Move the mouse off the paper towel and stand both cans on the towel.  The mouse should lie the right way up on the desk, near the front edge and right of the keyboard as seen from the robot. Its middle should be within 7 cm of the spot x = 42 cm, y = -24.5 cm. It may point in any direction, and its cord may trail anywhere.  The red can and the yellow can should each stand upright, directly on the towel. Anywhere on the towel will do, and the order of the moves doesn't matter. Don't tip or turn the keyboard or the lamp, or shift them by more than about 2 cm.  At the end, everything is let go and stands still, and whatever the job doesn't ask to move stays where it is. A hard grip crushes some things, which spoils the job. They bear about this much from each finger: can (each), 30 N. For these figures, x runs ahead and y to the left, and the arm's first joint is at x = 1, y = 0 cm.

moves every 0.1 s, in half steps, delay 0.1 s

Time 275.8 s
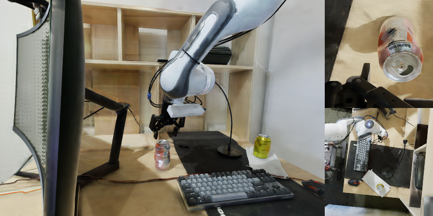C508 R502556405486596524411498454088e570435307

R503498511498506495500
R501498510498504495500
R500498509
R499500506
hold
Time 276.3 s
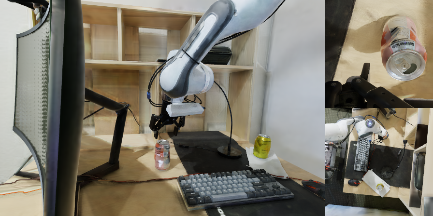C508 R503555406488596524410500456088e570436307

hold
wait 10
R499506502
R496514503
R489530508
R484544512
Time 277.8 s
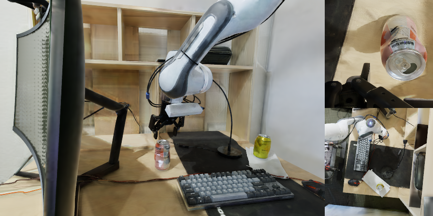C508 R502556406489597523410500456088e569437308

R481554517
R481558522
R484552525
R486544526
R489530524
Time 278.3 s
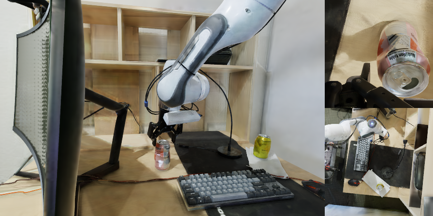C508 R501564407489597521410500456088e567441312

R491516520
R493508517
R494504515
R495502513504502500476
R495504513504502500476
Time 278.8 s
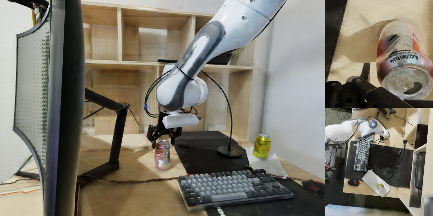C508 R500567408489597522410500456086e567443313

R496504511504500502480
R496504507502500501490
R500504504
R502504501
R500504500
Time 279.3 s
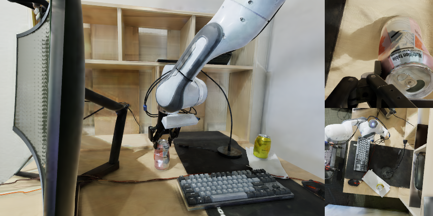C508 R499567409489597523410500456065e566443313

R501504498
R501504498
R501504498
R501504498
R501492498
R501480498
R508452498
R515422497
R523414496
R528412490
R524432486
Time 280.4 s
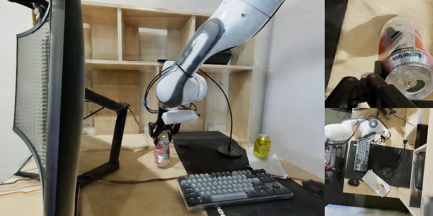C508 R500562412489596525410501457065e566442312

R519452478
R512470475496496500500
R511478472495496502500
R508478473495496502500
R509476475495496502500
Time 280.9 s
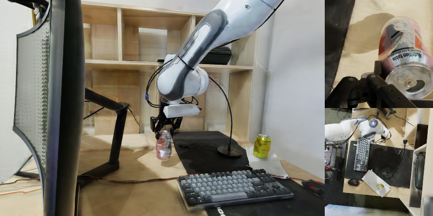C508 R501557412489596525409501458065e568440311

R510476478
R510480482
R507488488
R504496493
hold
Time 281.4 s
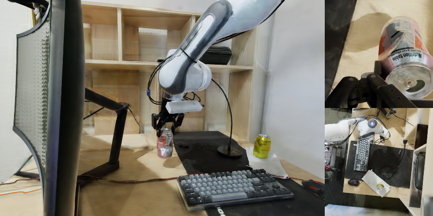C508 R503554409488597523410500456065e570437309

R498506504
R497506505
R496504507
R496504507
R496504507
R496504507
R496504507
R496504507
R507504508
R518502508502504501500
R547502510502508501500
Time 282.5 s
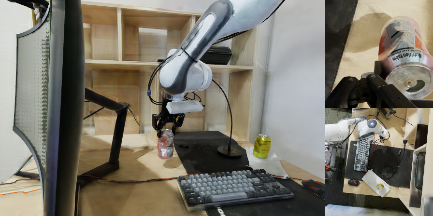C508 R504554409489597523410500456065e571436308

R573500508502512501500
R571500505502510501500
R582494500503512499500
R588488494503512499500
R586484488504512500500
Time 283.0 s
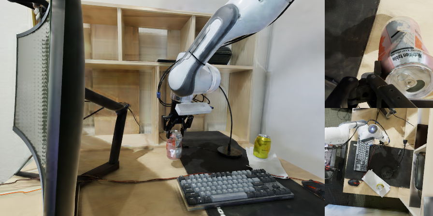C508 R514556412490597522407500462065e573436309

R592482487504512500500
R599482486504512500500
R593482485504512500500
R595482486504512502500
R596484487504514502500
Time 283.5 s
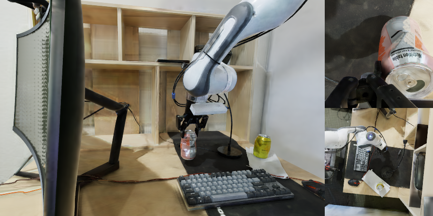C508 R530556413493597524404500470065e578433307

R590484486503512499500
R594484488503512499500
R595484486504512500500
R587484487504512500500
R592484487504512500500
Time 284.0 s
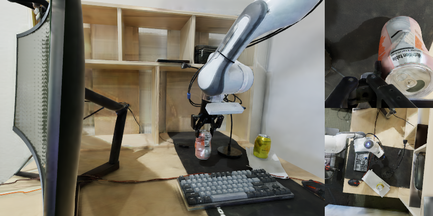C508 R549556414495597524402500480065e583430305

R594484488504512500500
R586484488504512500500
R591484488504512500500
R593486489504514500500
R586486488504512500500
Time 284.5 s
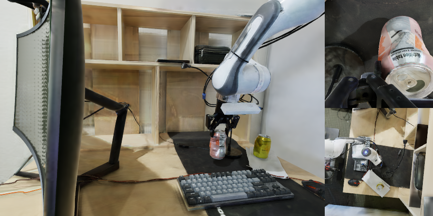C508 R564555414497597524401500487065e587429304

R588486489504512500500
R591484488503512499500
R584484489503512499500
R587484491504512500500
R590484490504512502500
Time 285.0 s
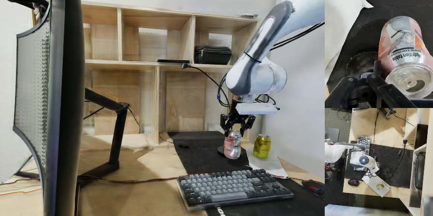C508 R580555415499597525400500496065e591428303

R584486489504512500500
R590486490503512499500
R592486491503514499500
R583486491503512499500
R586486493503512499500
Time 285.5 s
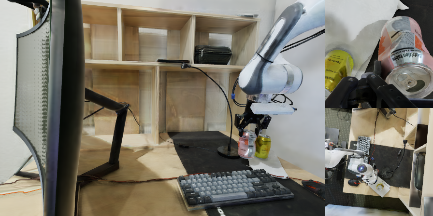C508 R597555415501597525400500505065e596428303

R588488494503512499500
R582488497503512499500
R572506498503510499500
R556520501503508499500
R544532504
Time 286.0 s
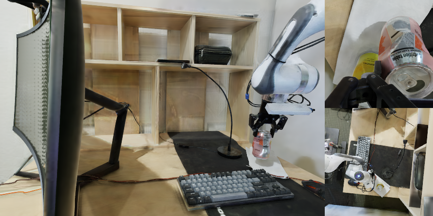C508 R613555414503597524401500513065e599428303

R533536507
R522536510
R514532512
R508528511
R505522512
